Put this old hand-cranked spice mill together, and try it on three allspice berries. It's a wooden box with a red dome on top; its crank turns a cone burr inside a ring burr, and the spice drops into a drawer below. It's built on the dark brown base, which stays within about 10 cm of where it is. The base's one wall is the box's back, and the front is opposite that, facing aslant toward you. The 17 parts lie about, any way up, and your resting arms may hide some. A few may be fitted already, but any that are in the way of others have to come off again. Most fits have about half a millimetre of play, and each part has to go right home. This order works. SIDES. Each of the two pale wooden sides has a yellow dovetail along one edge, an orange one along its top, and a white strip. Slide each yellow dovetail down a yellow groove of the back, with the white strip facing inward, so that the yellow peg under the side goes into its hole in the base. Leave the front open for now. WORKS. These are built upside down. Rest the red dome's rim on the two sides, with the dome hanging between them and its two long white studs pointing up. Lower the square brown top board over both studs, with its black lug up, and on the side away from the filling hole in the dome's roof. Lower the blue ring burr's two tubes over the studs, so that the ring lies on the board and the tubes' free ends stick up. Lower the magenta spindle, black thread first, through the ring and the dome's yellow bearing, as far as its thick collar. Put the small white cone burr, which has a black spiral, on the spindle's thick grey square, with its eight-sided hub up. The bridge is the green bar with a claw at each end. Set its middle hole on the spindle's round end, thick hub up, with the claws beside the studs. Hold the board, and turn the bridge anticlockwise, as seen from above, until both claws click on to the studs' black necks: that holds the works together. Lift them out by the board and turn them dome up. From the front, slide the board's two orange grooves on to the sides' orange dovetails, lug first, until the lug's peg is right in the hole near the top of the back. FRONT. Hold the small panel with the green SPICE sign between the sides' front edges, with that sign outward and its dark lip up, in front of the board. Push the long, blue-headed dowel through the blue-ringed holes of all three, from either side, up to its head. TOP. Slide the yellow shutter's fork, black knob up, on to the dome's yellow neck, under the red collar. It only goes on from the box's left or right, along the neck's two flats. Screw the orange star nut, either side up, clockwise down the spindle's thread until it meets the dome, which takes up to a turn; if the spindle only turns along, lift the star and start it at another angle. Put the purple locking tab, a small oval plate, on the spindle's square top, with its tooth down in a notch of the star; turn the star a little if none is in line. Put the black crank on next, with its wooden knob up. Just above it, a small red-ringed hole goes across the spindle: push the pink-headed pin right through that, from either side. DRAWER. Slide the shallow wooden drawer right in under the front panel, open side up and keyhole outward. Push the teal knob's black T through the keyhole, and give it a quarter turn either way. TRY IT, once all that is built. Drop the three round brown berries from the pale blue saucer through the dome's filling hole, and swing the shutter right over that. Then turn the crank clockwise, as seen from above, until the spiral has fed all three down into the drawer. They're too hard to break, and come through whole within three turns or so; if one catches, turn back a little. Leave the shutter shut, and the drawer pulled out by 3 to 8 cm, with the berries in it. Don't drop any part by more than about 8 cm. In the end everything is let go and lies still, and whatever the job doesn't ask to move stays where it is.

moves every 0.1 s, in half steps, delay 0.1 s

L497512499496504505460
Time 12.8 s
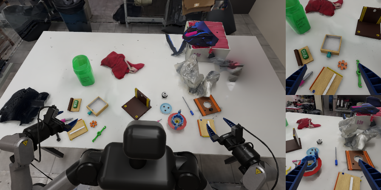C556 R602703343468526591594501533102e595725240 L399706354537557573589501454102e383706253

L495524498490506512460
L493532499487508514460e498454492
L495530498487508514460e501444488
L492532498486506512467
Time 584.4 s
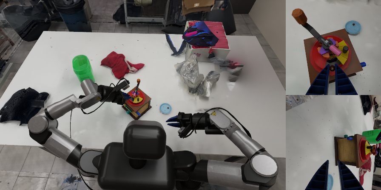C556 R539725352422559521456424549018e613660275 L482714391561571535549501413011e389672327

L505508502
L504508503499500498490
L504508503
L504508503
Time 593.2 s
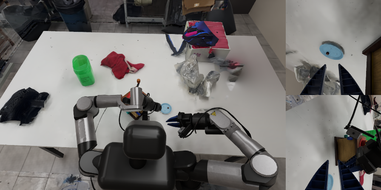C556 R539725352422559521456424549018e613660275 L530740384547584527417532545024e431685356

L514508506505510504500
L514506506506510506500
L519508510511518508500
L522512511511520508500
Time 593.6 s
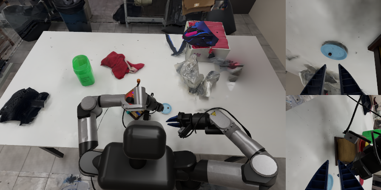C556 R539725352422559521456424549018e613660275 L534742386546584526421526556024e436686357

L514508509505512504500
L514506509505512504500
L517508511508514507500
L521510509508516507500
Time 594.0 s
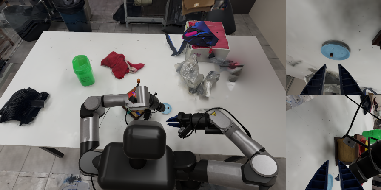C556 R539725352422559521456424549018e613660275 L537744388546585526427519566024e440687357

L517508507507514505500
L514506509505512504500
L514506509505512504500
L512504510505510504500
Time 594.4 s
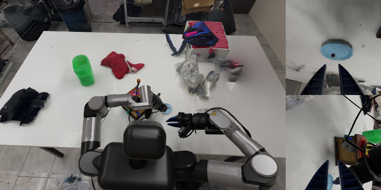C556 R539725352422559521456424549018e613660275 L541746389545586526434512574024e445688357

L511504508505510504500
L510504506505508504500e513512500
L509504504504508503500e512512501
L506502503503506501500
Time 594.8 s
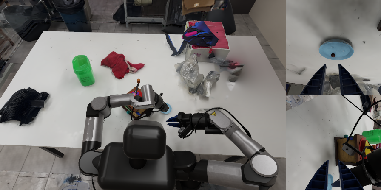C556 R539725352422559521456424549018e613660275 L543747391544586526439507579024e448689357

L506502506503504501500
L507502505502506504500
L507504505502506504500
L505502504504506503500
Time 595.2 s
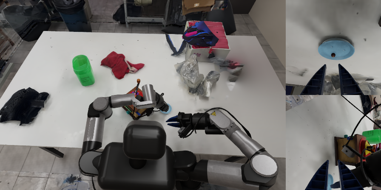C556 R539725352422559521456424549018e613660275 L544748392544586525442505582024e450690357

L505502504504506503500
L507502505503506501500
L507502505501506502500
L505504504502506504500
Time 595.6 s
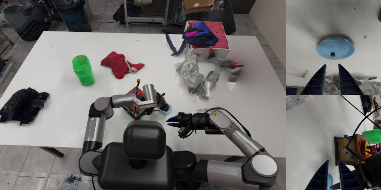C556 R539725352422559521456424549018e613660275 L545748393544586525446503584024e451690357

L505502504
L506502503504506503500
L505502504504506503500
L504502503
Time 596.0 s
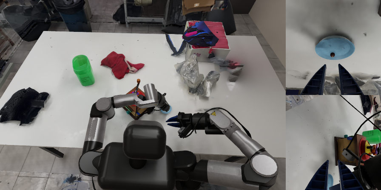C556 R539725352422559521456424549018e613660275 L546749394543587525449500586024e453690357

hold
hold
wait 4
L501508502
L504516503
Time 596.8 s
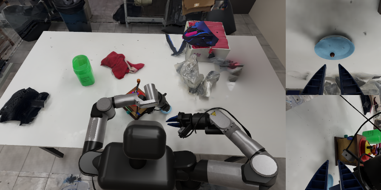C556 R539725352422559521456424549018e613660275 L547749394543587525450499587024e454691357

L505520502
L504518503
L504516503
L502516504
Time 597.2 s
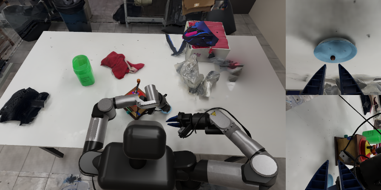C556 R539725352422559521456424549018e613660275 L548752394543587525450500587024e455692357

L504516503
L502514504
L501510502
L501508502
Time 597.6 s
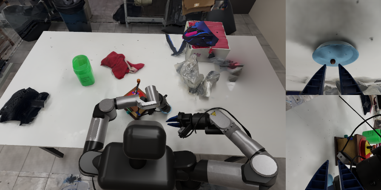C556 R539725352422559521456424549018e613660275 L549755395543587525450500587024e456693356

L504508503
L504510503
L502510504
L501510502
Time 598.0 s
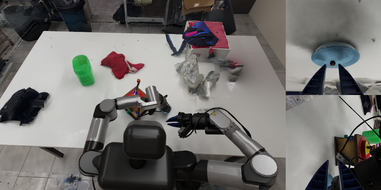C556 R539725352422559521456424549018e613660275 L549756395543587525450500587024e457694356

L501510502
L504510503
L504510503
L504510503
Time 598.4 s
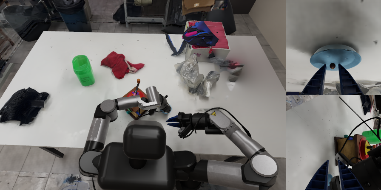C556 R539725352422559521456424549018e613660275 L550758396543587525450500587024e458695356

L501510502
L501508502
L501504502
hold
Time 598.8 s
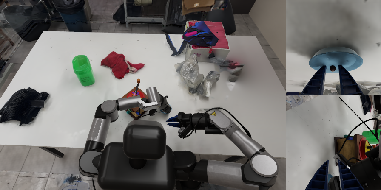C556 R539725352422559521456424549018e613660275 L551759396543587525450500587024e458696356

L498502501500500500475
L498502501500500500475
L498502501500500500488
L500500500500500500490
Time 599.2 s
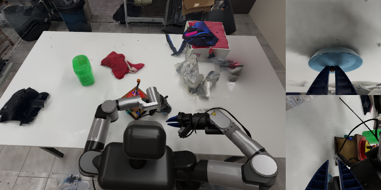C556 R539725352422559521456424549018e613660275 L551759396543587525450500587011e458696356

L500500500500500500490
L498500501500500500490
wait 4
L494472497499500503490
L488446490500498504490
L469428476501498511490
L448432462499496519490
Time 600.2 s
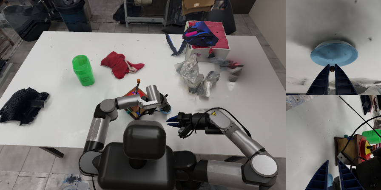C556 R539725352422559521456424549018e613660275 L548754395540588525449498586011e457692356

L455452472499496514490
L475470484501500506490
L477484487500500504490
L477484487498498505490
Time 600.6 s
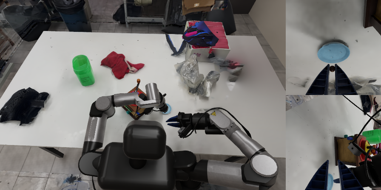C556 R539725352422559521456424549018e613660275 L539746390531591526448494585011e454685356

L477484487498498505490
L479482486500498504490
L479482486501498506490e490462494
L482484487498500505490e494460492
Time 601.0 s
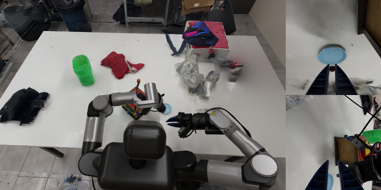C556 R539725352422559521456424549018e613660275 L534743387527593525447492584011e451682356

L478484493500500504490
L476486493500498504490
L475484491
L475484491500500504490
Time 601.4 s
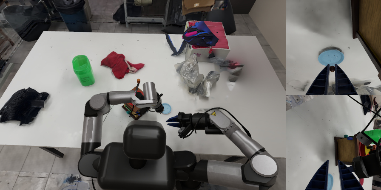C556 R539725352422559521456424549018e613660275 L530740386524594525447491584011e449677355

L476484493e484468491
L479482491501498502490e485466490
L474482493502498504490
L477486492500500504490
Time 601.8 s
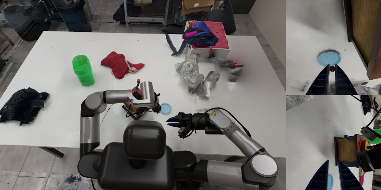C556 R539725352422559521456424549018e613660275 L525737384522594526446490584011e445672354

L478486493
L478484493
L476482493501498502490
L476482493e481478490
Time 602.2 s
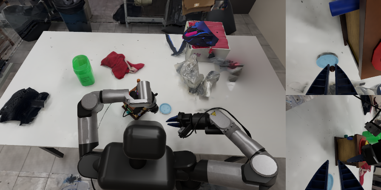C556 R539725352422559521456424549018e613660275 L520735383520595526446488583011e441669353

L478482493
L476484497
L474486493
L477486494
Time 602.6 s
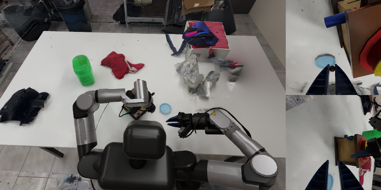C556 R539725352422559521456424549018e613660275 L515732382519595526446488583011e437667352

L479484495
L477482494
L477482494
L478482496502500499490
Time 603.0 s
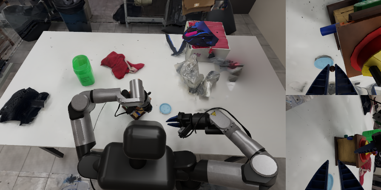C556 R539725352422559521456424549018e613660275 L510729382519595526446488583011e432665350

L478484496
L475484495
L475482495501502497490
L478484496
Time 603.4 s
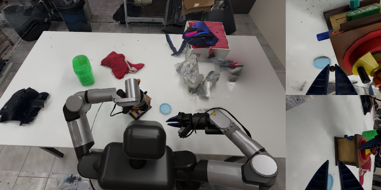C556 R539725352422559521456424549018e613660275 L504726381519594527446487583011e427664348

L478486496503500496490e472488485
L478486496502500495490e468490483
L477484499502500495490
L477484499502502495490
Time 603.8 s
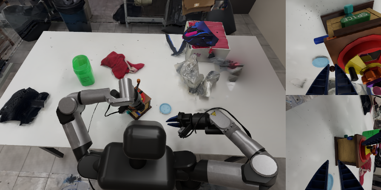C556 R539725352422559521456424549018e613660275 L499723381522593529445487583011e420663346

L478484498502502495490
L477484499502500495490
L478484498502502495490
L480486497502502495490
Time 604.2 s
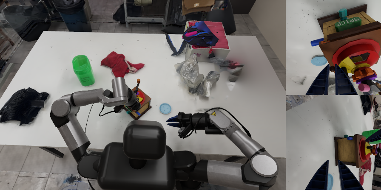C556 R539725352422559521456424549018e613660275 L494720381525592530446488583011e413663343

L479486500501502493490
L479484502502502490490
L478484505502502487490
L480484504502502487490
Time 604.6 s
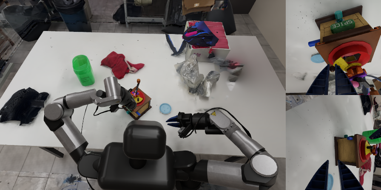C556 R539725352422559521456424549018e613660275 L489717382531590531447490584011e406664339

L477484503502502487490
L477484503503502489490
L486490503501500493490
L490492507502502487490
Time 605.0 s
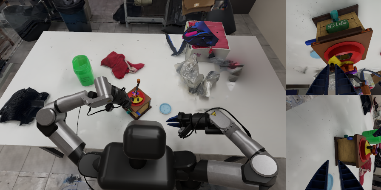C556 R539725352422559521456424549018e613660275 L485715383537587532447491584011e399665334

L489490513504504482490
L482490514504504482490
L486490512504504482490
L492494506502502490490
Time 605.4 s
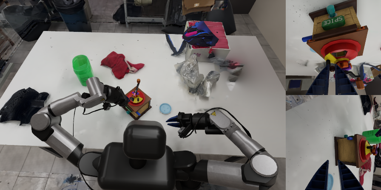C556 R539725352422559521456424549018e613660275 L482713385548581534449495586011e393668329

L498500510502502490490
L503500514502504487490
L498502517501500486490
L501500515502500487490
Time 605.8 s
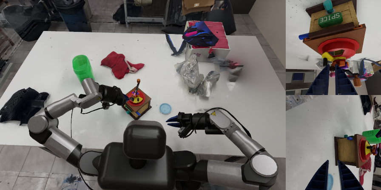C556 R539725352422559521456424549018e613660275 L481713388555576534451497587011e390670327

L501500511502502490490
L503504505501502493490
L503506505
L505506504
